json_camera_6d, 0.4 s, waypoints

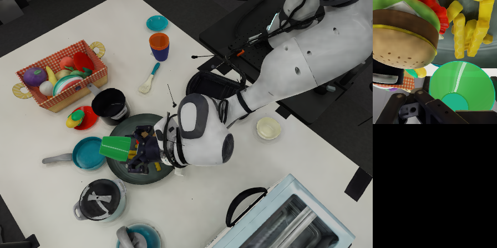R -190 80 739, -84 7 54, -12 95 -30, 78. Camera 769, 0 -45 -89
{"arm": {"position": [-0.190, 0.080, 0.739], "rotation": [0.527, 0.319, 0.787, -0.117, 0.945, -0.305], "gripper": 0.078}}

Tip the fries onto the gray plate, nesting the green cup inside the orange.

{"arm": {"position": [-0.194, 0.078, 0.724], "rotation": [0.393, 0.351, 0.850, -0.115, 0.936, -0.333], "gripper": 0.062}}
